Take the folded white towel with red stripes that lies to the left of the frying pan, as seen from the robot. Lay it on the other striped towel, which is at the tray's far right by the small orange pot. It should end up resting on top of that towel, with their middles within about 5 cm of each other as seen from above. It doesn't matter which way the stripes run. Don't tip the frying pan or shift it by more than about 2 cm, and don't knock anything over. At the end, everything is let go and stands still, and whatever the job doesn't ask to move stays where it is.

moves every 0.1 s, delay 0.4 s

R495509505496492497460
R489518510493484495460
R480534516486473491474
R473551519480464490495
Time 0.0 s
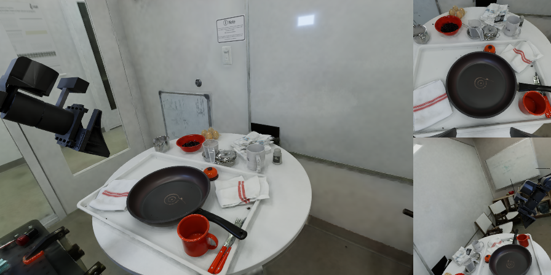C526 R424563369543567561583498444075

R469565520475459489509
R470569520473457488500
R469569519473456487500
R470566519474455486500
R470565518475454486500
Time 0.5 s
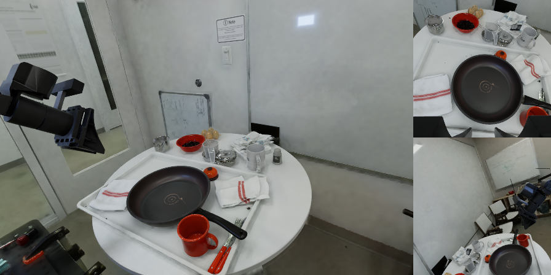C526 R419566375535567566593484466032

R470566517475454485500
R470566515475454485500
R470565515475454485500
R472563515476455485500
R474559517477455485500
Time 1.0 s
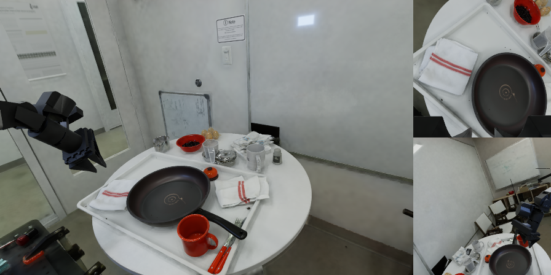C526 R408586385513580558591467525032

R477550519479456485500
R479545519481458486500
R484538515484465487500
R488533511487471489500
R493524504490479492500
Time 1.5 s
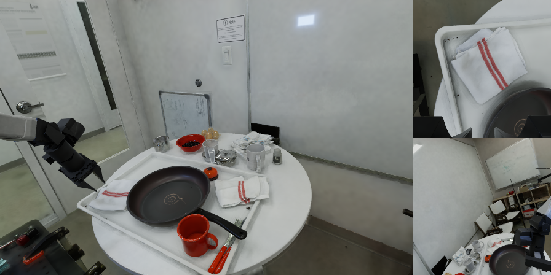C526 R395609391500593535555470578032

R496519501492486494500
R498514498493491496500
R499514496494494497500
R499513494495496498500
R499514494495497498500
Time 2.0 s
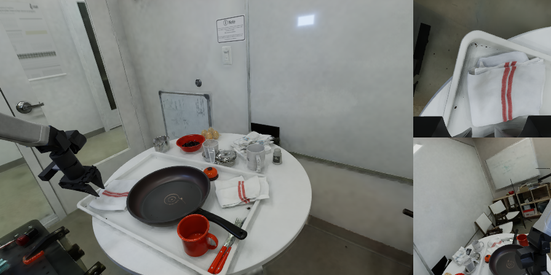C526 R390619398500598522519478596032

R499514493495497498500
R498514493495497498500
R498513494495498499500
R499510494496499499500
R500505496
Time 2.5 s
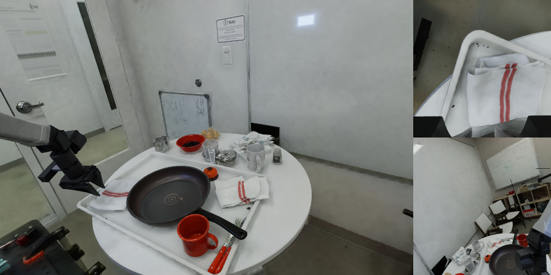C526 R390619398501598521514479597032

R500502497
R500501498
R500501498
R500501498
R499501498
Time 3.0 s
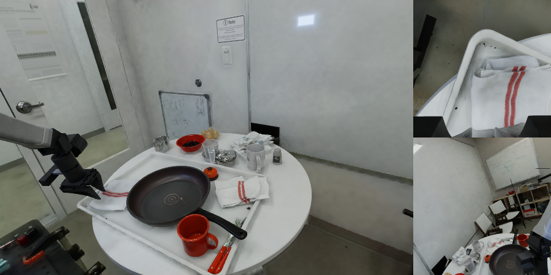C526 R390622397502598518512482598032

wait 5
R499514500504501500500
R499524500508501499500
R499527497507501499500
R499524495504501499500
R500519499503502500500
R500516499502502500500
R500513499
R500511499
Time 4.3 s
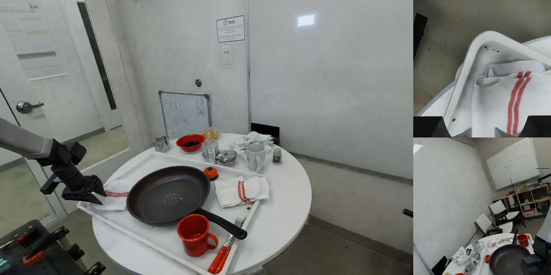C526 R389629398503597525511475596032

R500510500
R500510500
R500510499
R500510500
R500507500
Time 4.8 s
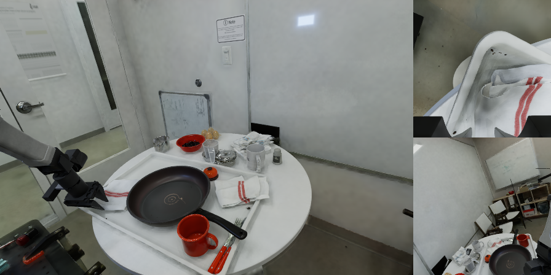C526 R389635397504596527511473596032

R500505500
R500502500
R500502501
R500502501
hold
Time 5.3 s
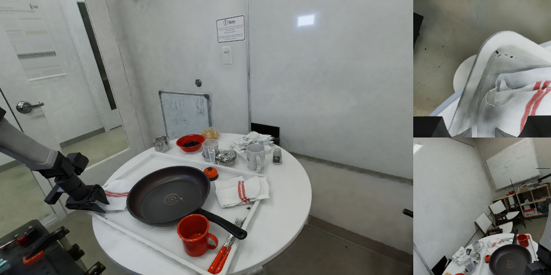C526 R389638397504596527511473596032

hold
hold
hold
hold
R501500502507500499500
R501498504513500498500
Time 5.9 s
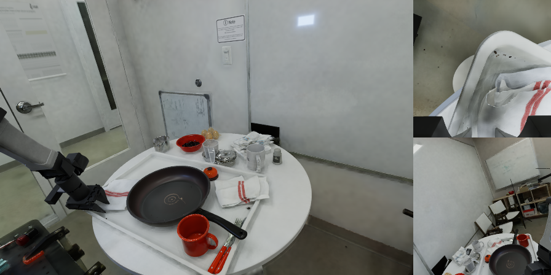C526 R389638398504596527512472595032

R501496502515500498500
R501494502516500498500
R502493504517500498500
R502493507518499498500
R501494506511499499500
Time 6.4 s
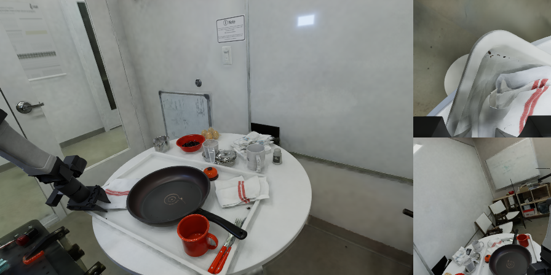C526 R389639400506592538512462592032

R501498500503499499500
R500498501
R500497503
R500497502
R500497502
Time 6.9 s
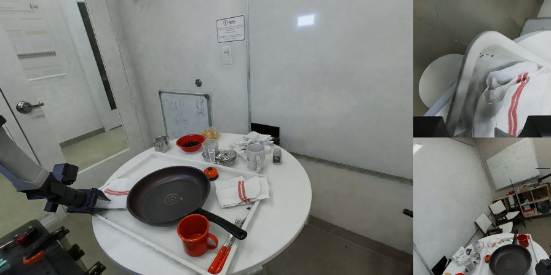C526 R390637402509582557511442581032

R500497502
R500497502
R500497502
R500497502
R500497502
R500497502
R500497502
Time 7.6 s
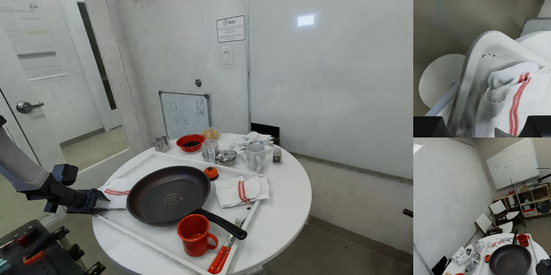C526 R390638402509582557511442581032

R500497502
R500497502
R500497502
R500501501501500501481
R500504501501500501481
R500507499500500500486
R500512496
R500516494
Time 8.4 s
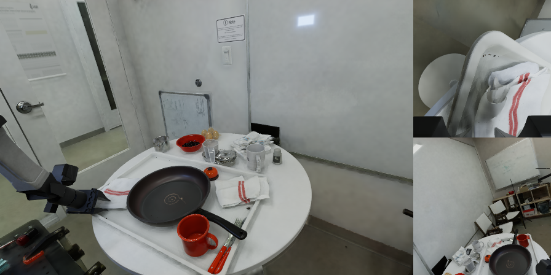C526 R390638402509582557510442581032

R500519492497500501500
R500517491496500501500
R500515491496500500500
R500514491496500500500
R500514491496500501500
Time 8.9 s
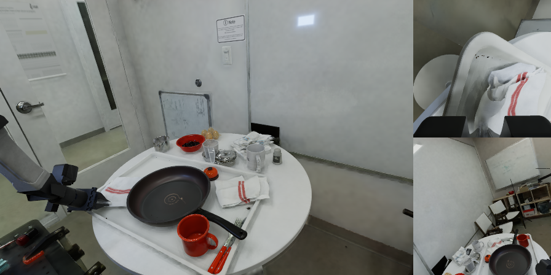C526 R390637404509579560510439579009

R500514491496500501500
R500514491496500500500
R500513491496500500500
R500512491496500501500
R500511491496500501500
R500511491496500501500
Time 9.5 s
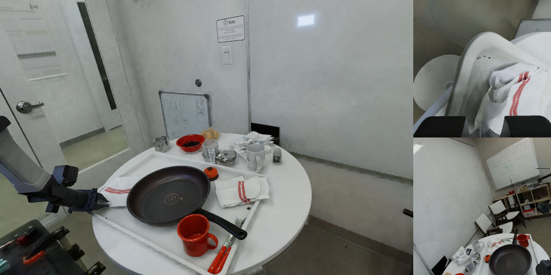C526 R390638404509579561510439578009

R500511491496500500500
R500510491496500501500
R500510492496501501500
R500510492496501501500
R500510492496501501500
R500510492496501501500
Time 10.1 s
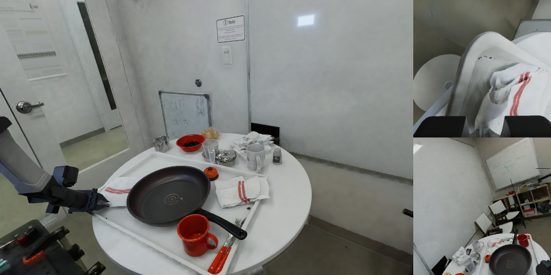C526 R390638404509579561509439578009

R500510492496501501500
R501510492496501501500
R500510492496501501500
R500510492496501501490
R500510492496501501490
R500510492496501501491
R500510492496501501492
R500510492496501501492
R500510492496501501492
R500510492497501501492
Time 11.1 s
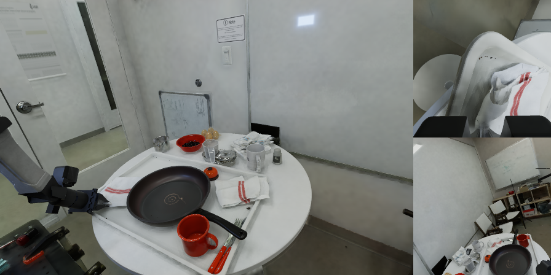C526 R390638404509579561509439578008

R499501492497503501492
R497493493496504501492
R493485495497512501492
R489477500499519502492
R488467506504523502492
R489457512508524502492
R493439517514519501492
R497422523521513500492
R500426528522508499492
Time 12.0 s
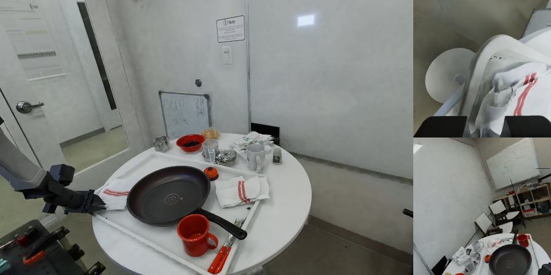C526 R388638399516584551515447583008

R501441526518506500492
R499461519512504500492
R498468517510503500492
R498467520511502501492
R498467520511502501492
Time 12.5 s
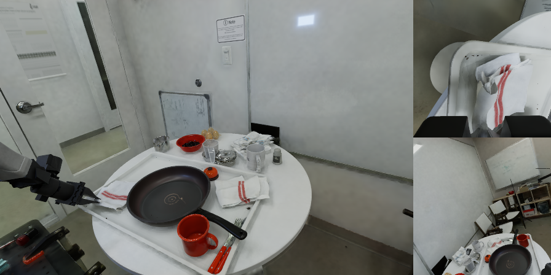C526 R386627398525582551527443578008

R498470518511502501492
R498477513508501501492
R499489507504500500492
R499497503
hold
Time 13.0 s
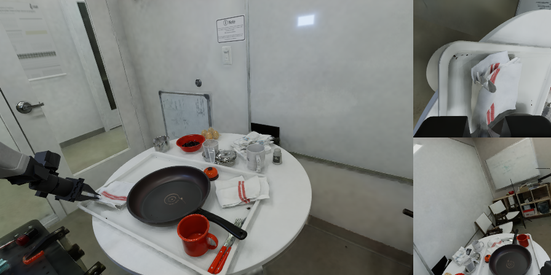C526 R386623400526580554528440575008

hold
R501514501496501502492
R503527501492502504492
R503528500492502504492
R502540495489502504492
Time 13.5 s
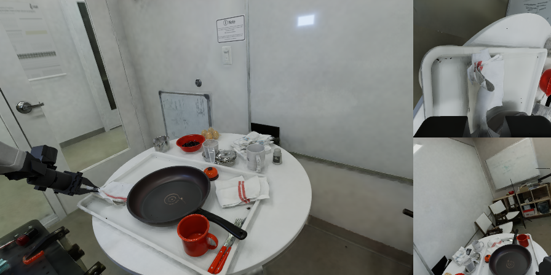C526 R386619403527577558529436572008

R504543492487502505492
R505542493487502505492
R506536492489502505492
R505532493492502504492
R505530493493501503492
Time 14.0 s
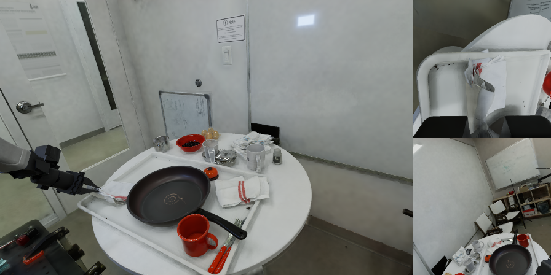C526 R385622405526579555531439573008

R504530492493501503492
R505530492493501503492
R504529493494501503492
R504528493494501503492
R504527492494501503492
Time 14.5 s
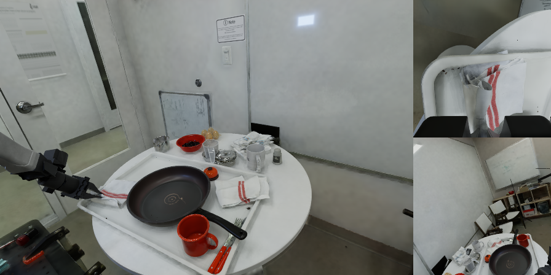C526 R385629405524583550534445576008

R505524492495501502492
R505522493495501502492
R505521492495501502492
R505521491494501502492
R505520491494501502492
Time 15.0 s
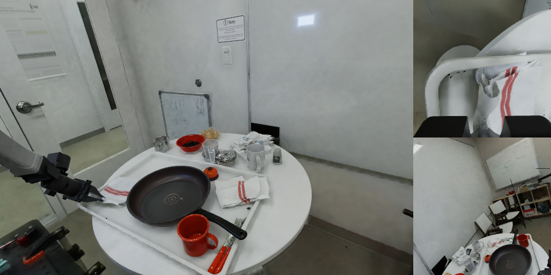C526 R385633405524584548534446577008

R505520491495501502492
R504517492495501502492
R502510494497501501492
R500505496
R500502498
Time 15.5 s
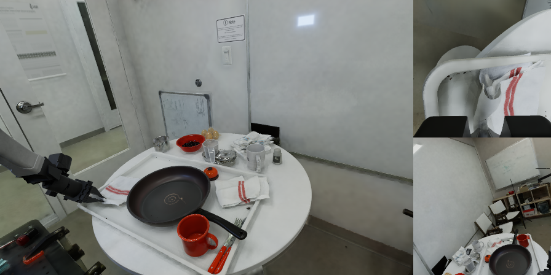C526 R386635405523585547535447578008

R500501498
R500502498
R500501498
R500501498
hold
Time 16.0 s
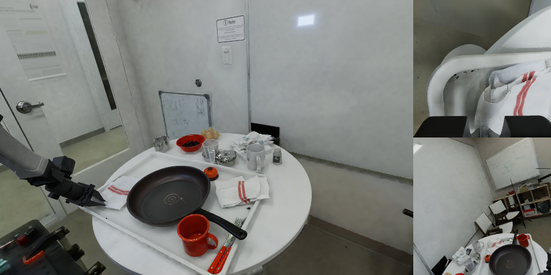C526 R386638403523587545536450578008

hold
hold
hold
R500501499500499500528
R500501499500499500528
R500501499500499500525
R500501499500500500505
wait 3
R500498499
R500496499
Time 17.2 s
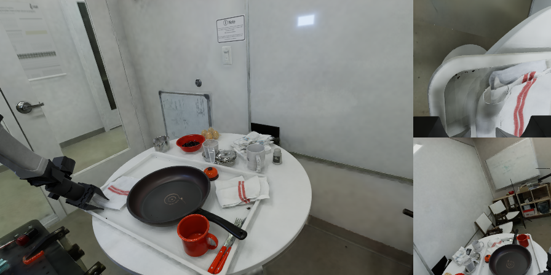C526 R386638403522587545537450579035

R500493499
R500491499
R499481498502500499500
R498471498505500498500
R497456496508500496500
R497442499512500495500
R496449503511500495500
R497464505509500496500
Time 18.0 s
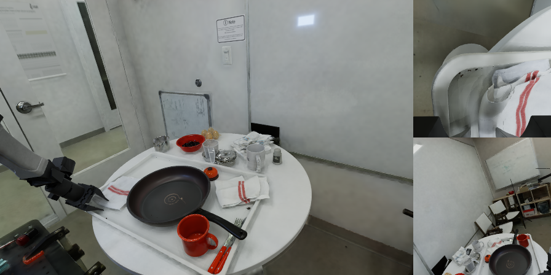C526 R386638402522587543536451579035

R499481502504500497500
R499487500503500498500
R498485503503500498500
R498485503503500498500
R498485504504500499500
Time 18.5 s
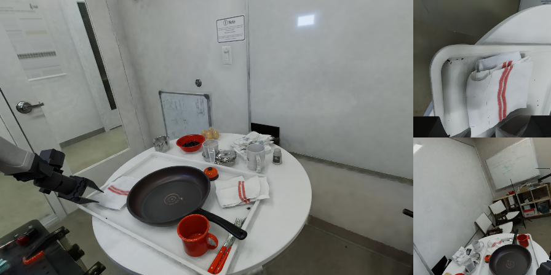C526 R386626401525583550535444575035

R498488504503500499500
R499493502
hold
hold
hold
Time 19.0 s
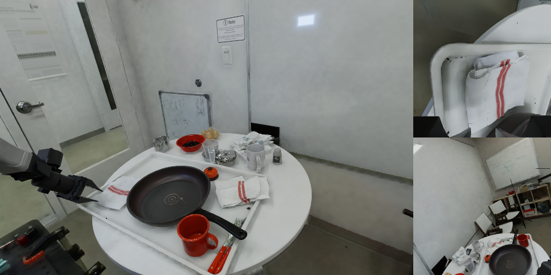C526 R386624401526582551534442574035

hold
R499513503501499501500
R498524504501498501500
R498534501
R499541491493498500500
R501542491491497499500
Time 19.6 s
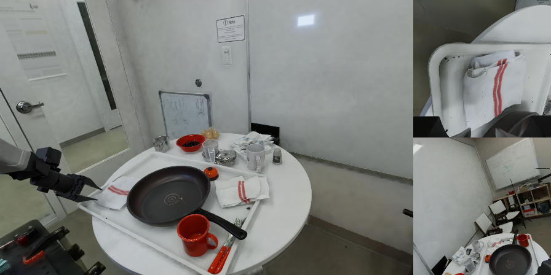C526 R386623401527581552534441574035

R502535497493497500500
R502531501495497500500
R502527502496497500500
R503522505496497500500
R503518507497498501500
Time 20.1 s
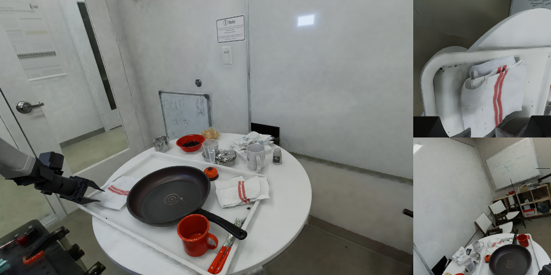C526 R386628404527579556534438571035

R504516510497498501500
R506514511
R507514510
R506515505497499501500
R505516502497499501500
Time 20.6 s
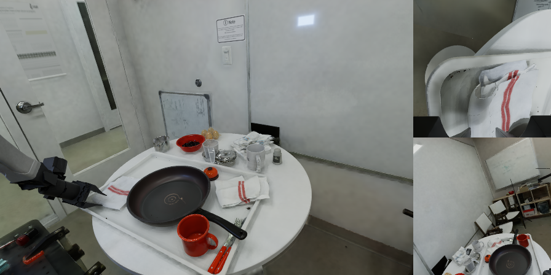C526 R385633405526580554532440573035

R504516501496499501500
R504516500496499501500
R504515501497499501500
R504516500496499501500
R503515498496499501500
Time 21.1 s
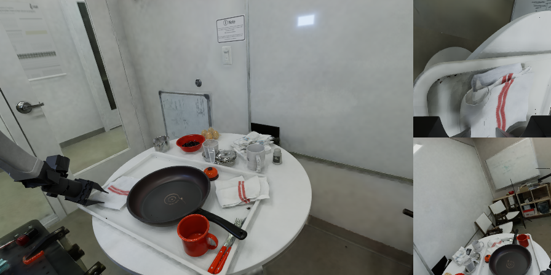C526 R386633408526579555532439573035

R502510498
R501507498
R501506497
R501505497
R501504497
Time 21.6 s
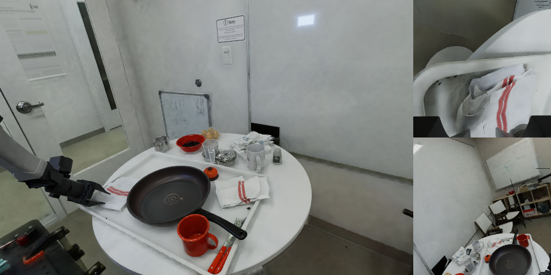C526 R387635408526580554532440574035

R500504497
R500503497
R500503497
R500503497
R500503498
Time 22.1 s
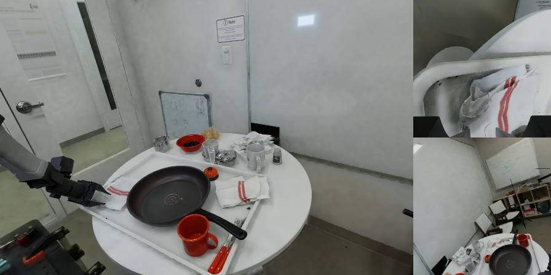C526 R387636408525581554531441574035

R500503498
R500502498
R500502498
R500502498
R500502498
R500502498
R500502498
R500502498
R500502498
R500502498
R500502498
R500505498500500500483
R500508497500500500483
R500509497500500500490
R500506498501500500506
R499509497500500500506
R498510495499500500506
R498510494499499501506
R497510494498499501506
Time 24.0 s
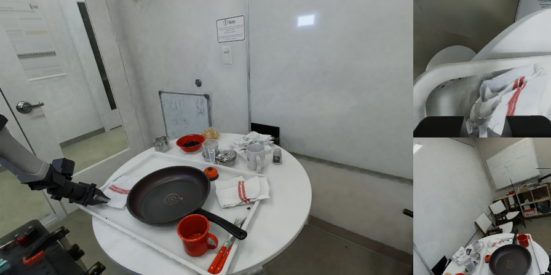C526 R387638408526581553531441574011

R497510493498499501506
R497510493497499501506
R496510493497499502506
R496510493497499502506
R496510493497499502506
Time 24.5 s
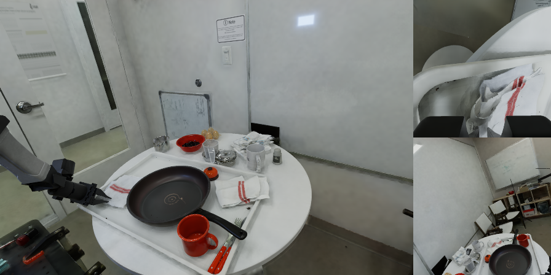C526 R388638409527579555531439573011

R496510493497499502506
R496510493497499502506
R496510493497499502506
R496510493497499502506
R496510493497499502506
R496510493497499502506
R496498493497499502524
R496486493497499502524
R494478489498498502518
R491474484499498503505
R491475491502498503505
R492476500505499502505
R493476507507499502505
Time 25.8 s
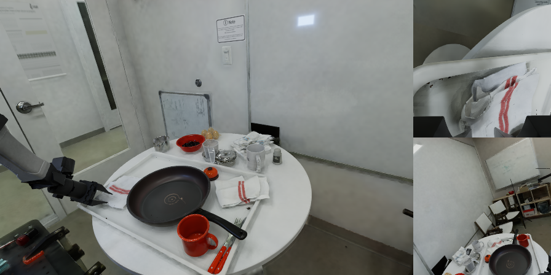C526 R389636409528580553531440574031

R493476508507499502505
R493475508507499502505
R493475508507499501505
R495476509507500501505
R496479510506500500505
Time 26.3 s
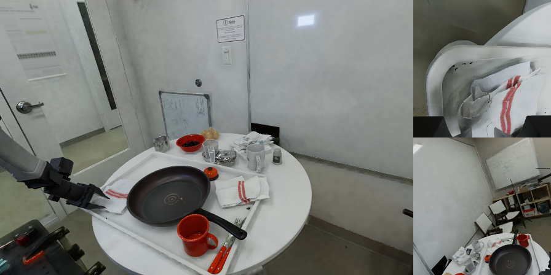C526 R389636403527584548531445578031

R497485508505500499505
R498492505503499499505
R500496503501500499505
R502497502501500499505
R502496502501500499505
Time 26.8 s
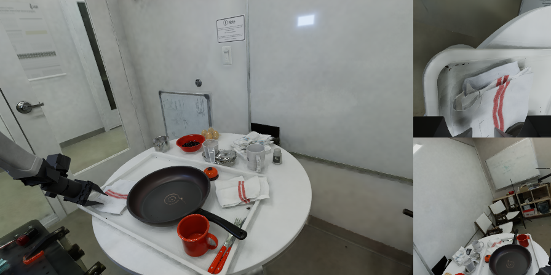C526 R387632404524582551532443576031

R502496502501500499505
R502497502501500499505
R502498501501500499505
R501499501500500499505
R501500501500500499505
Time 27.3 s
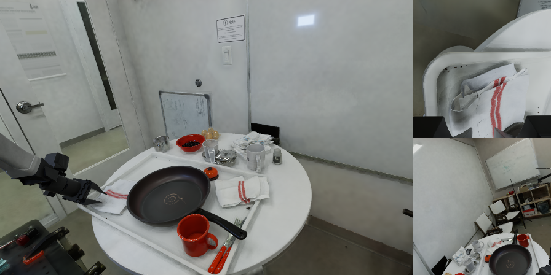C526 R386631405524582552532443575031

R501500501500500499505
R501500500500500500505
R501500498493499502517
R501500495487498505517
R500497498485498508510
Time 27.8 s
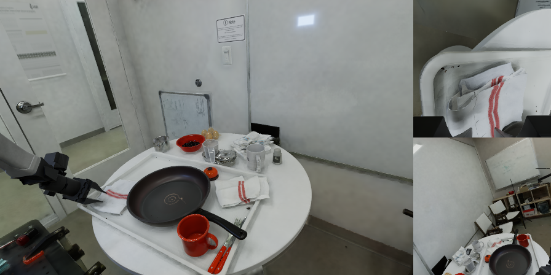C526 R387630405525581553532442575031

R500494504487498511500
R500496504487498512500
R499500502486498512500
R498504500484497512500
R498509498482497512500
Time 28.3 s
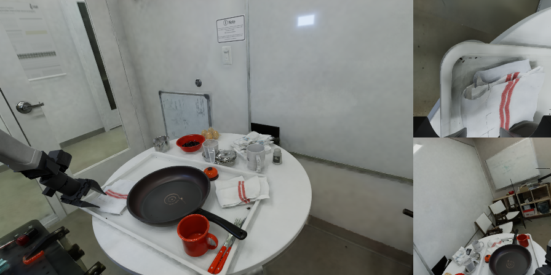C526 R387630400522590538532456584046

R498516498487498510500
R498518500493499507500
R497517499495499505500
R498516498495500504500
R499515498495500503500
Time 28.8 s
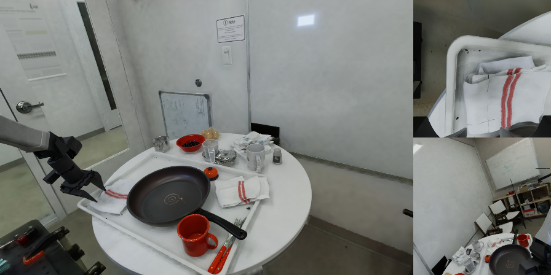C526 R388625399512597519534478591046

R500515498496501503500
R501513497496501502500
R501507499
R500502501
hold
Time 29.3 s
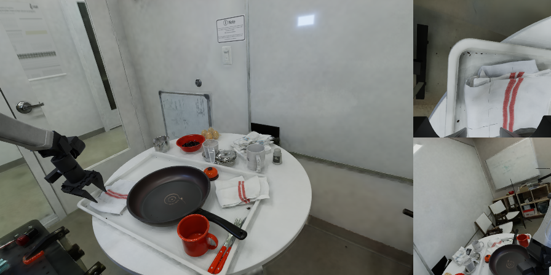C526 R387626399508598517534482592046

hold
hold
hold
R501510499
R501518499
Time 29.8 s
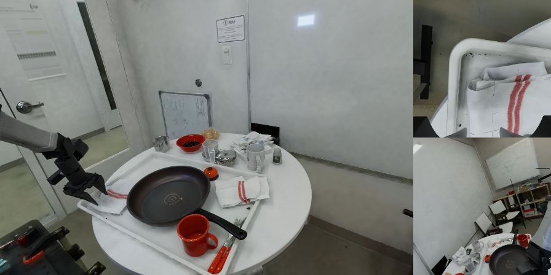C526 R387629399507599514535485592046

R502523497500499500500
R502519493
R502519489
R501519489
R501520488497499500500
R501519487496499500500
R501518488497499500500
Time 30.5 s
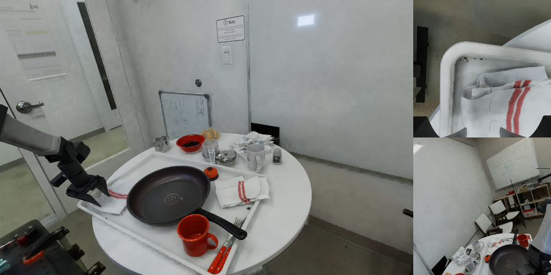C526 R387633401507598517535482592046

R501517490
R501517489497499500500
R501515489497499500500
R501513488497499500500
R501511488497500500500
